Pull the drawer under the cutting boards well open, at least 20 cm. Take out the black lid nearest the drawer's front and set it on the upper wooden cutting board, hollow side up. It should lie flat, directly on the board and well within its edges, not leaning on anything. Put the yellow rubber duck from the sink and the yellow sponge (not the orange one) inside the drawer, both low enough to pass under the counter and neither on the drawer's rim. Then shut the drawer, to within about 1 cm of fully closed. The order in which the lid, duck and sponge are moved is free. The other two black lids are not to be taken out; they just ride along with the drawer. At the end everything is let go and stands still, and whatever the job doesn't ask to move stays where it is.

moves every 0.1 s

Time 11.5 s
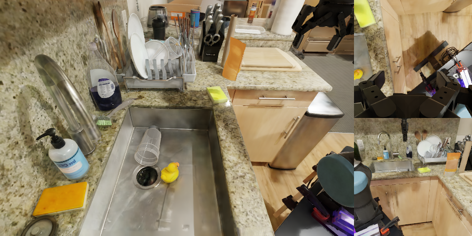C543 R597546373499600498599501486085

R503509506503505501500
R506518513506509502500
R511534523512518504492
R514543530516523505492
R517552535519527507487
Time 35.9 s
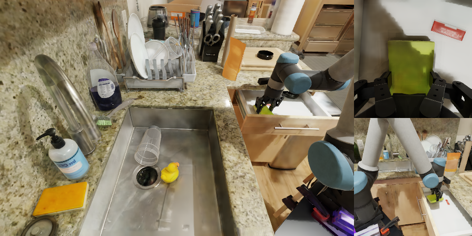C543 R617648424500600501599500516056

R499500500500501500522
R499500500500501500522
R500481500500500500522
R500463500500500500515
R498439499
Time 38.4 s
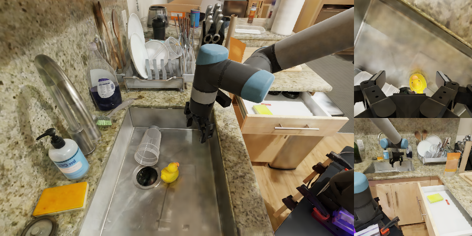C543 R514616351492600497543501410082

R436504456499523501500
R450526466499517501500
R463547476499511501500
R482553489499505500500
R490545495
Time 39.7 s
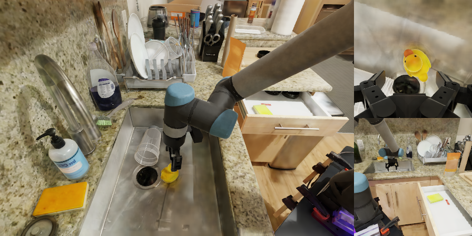C543 R495638338491600497529500404083

R497537488500481500500
R497541491500486500500
R498539495500494500500
R498534497500497500500
R499524499
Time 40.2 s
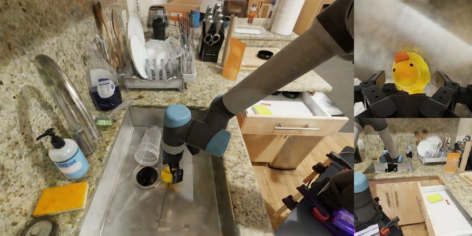C543 R493654335491600496544500410083

R499518499
R499508500500500500460
R499503500500500500460
R499498500500500500460
R499495501500500500460
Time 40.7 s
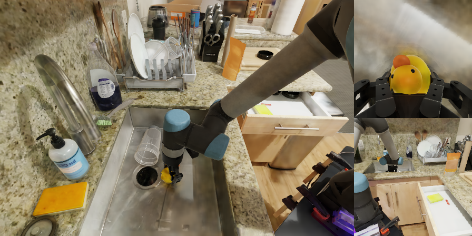C543 R494657335492600496544500410051

R499496501500500500460
R498497501500500500460
R498498501501500501460
R498498501
R498499501
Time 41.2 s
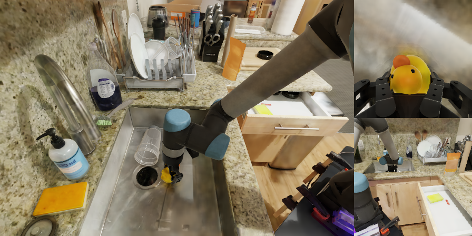C543 R494656335492600496544500410051

R498498501
hold
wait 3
R501482501
R503464501
R505440502
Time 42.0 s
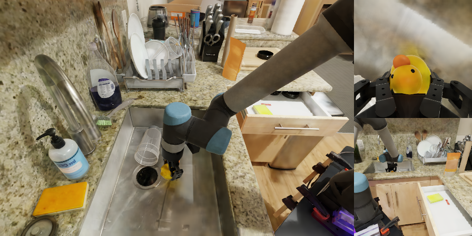C543 R494648335491600496544501410051

R507430503
R513424507500499500490
R518425510
R535440521500497500490
R549455529500495500490
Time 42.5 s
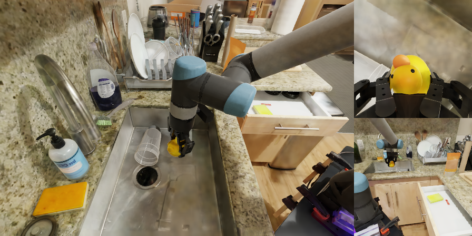C543 R503616340492600496546501411051

R562477538500494500490
R566489539499493500490
R569499540499493500490
R569500540500493500490
R569501540500494500490
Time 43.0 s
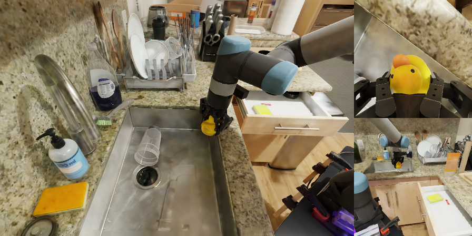C543 R533612359492600495556501417051

R569500540500493500490
R569500540500493500490
R569500539500493499490
R569501539499493499490
R569501539499493500490
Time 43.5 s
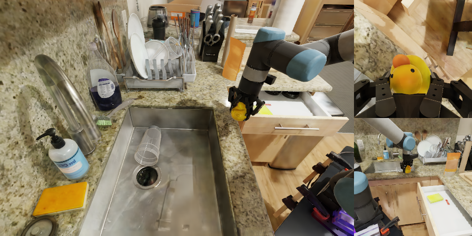C543 R565612378493600494565500424051

R570501539500493500490
R570501539500493500490
R569501538500493500490
R569501538499493500490
R569500539500493500490
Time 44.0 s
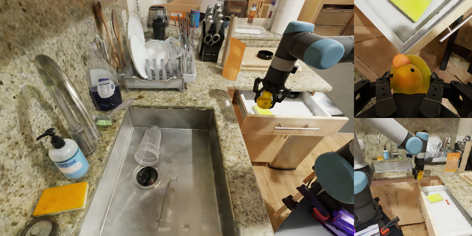C543 R596612396493600494573500431051

R569500540499493500490
R569501540500493500490
R569501540499494500490
R568503539500493500490
R568504539499493500490
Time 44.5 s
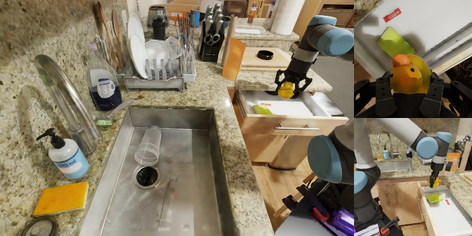C543 R627612415494600493580500440051

R558523532500494500490
R549541527499495500490
R526560512
R511567502
R499564495
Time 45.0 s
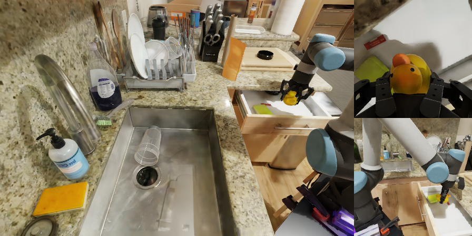C543 R642633423495600492583500445051

R499558495
R499539495
R498527495
R499511497
R499507497
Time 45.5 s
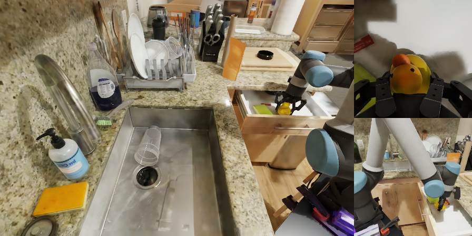C543 R642646423495600492583500445051

R500502498
R500502498
R500502498
R500502498
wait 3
R500501500500500500530
R500500500500500500530
R501484501500500500530
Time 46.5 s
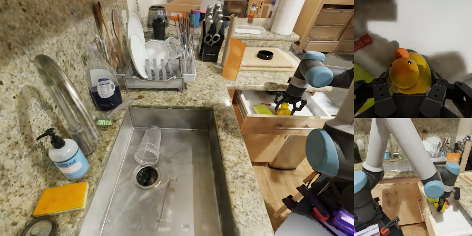C543 R642647422495600492583500445066

R502467502500500500521
R503446505501500500508
R504436506
R501440487503493499491
R498450467504486498492
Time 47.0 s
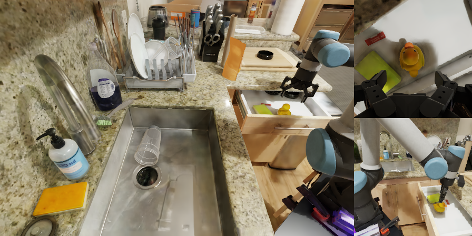C543 R643624419495600493586500449076

R493474445506479498482
R492490438506478498489
R490502432507476498478
R491502432507476497488
R491513439507478498481
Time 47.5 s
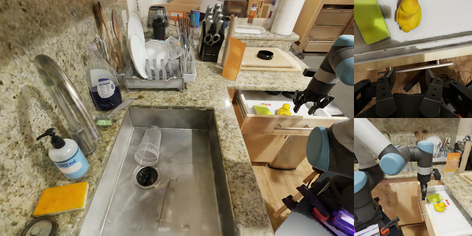C543 R639621390500600501598501483049

R492524445506480498491
R495541469504487499491
R498549488502494499500
R500548502
R500539502
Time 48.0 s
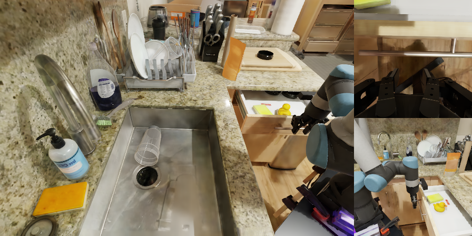C543 R637640379500600506600500497040

R500521502
R499509500
hold
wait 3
R500501509
R501502517501500500500
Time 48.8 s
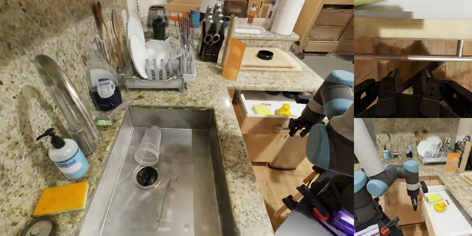C543 R637644381500600506600500497040

R501502525504499500500
R501501526507500500500
R501502541514500499500
R502502555520500499500
R503502567524499499500
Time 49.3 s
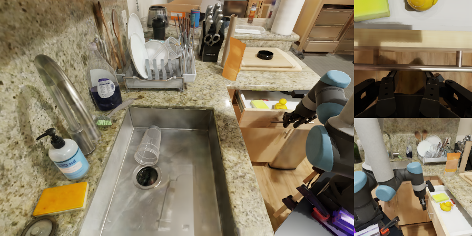C543 R638645398501597525600499498040

R503501567524500500500
R503502568524500500500
R503502567524500499500
R503501567518500499500
R503500566512500500500
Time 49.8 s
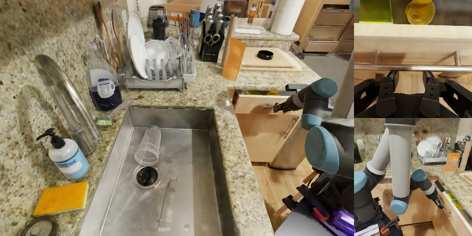C543 R639646428502583556600500498040

R502499554506500500500
R502499541504500500500
R501499525
R501500518
R501500509
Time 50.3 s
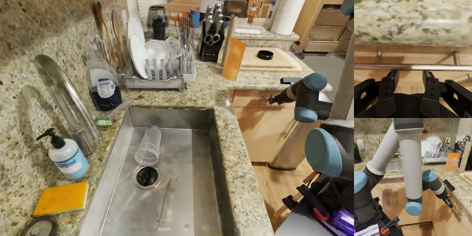C543 R639646443501580559600500497040

R501500505
hold
hold
R500492486
R499483471
R499467460500500500527
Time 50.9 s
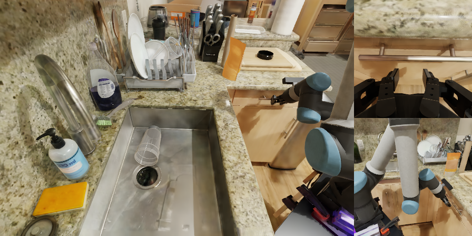C543 R639642437501581559600500497041

R499457461500499500527
R500457467500500500540
R500464474500500500530
R500480487500500499517
R500492494
